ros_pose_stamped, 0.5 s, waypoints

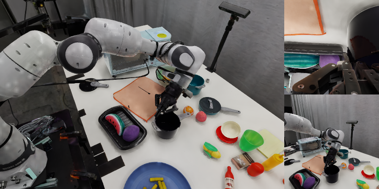R 575 -75 76, -68 -18 -71, 26 -97 0, 7. Camera 285 -463 690, 33 63 -71, 88 -47 0
pose: {position: {x: 0.5751, y: -0.0754, z: 0.0759}, orientation: {x: 0.916, y: 0.121, z: -0.379, w: 0.051}}
gripper: {position: 0.0069}

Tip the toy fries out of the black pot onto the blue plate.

pose: {position: {x: 0.5757, y: -0.0755, z: 0.0736}, orientation: {x: 0.917, y: 0.121, z: -0.377, w: 0.051}}
gripper: {position: 0.0396}
